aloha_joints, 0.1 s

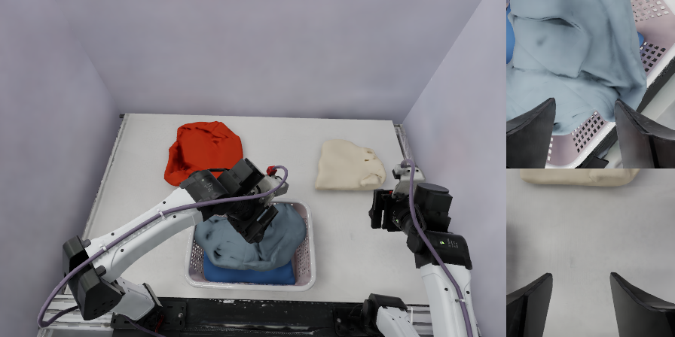R joints -6 49 52 -45 -6 -8, 246 -319 203, 74 3 -67, 6 -100 2, 56. L joints -49 88 85 -60 14 -4, 186 25 203, 11 -49 -87, -77 -60 24, 57. Camera -89 23 926, 54 1 -84, 3 -100 1
[-0.861, 1.529, 1.475, -1.052, 0.240, -0.070, 0.65, -0.110, 0.862, 0.909, -0.794, -0.108, -0.136, 0.64]

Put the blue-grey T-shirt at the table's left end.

[-0.861, 1.542, 1.478, -1.067, 0.252, -0.075, 0.65, -0.113, 0.894, 0.887, -0.765, -0.104, -0.109, 0.64]
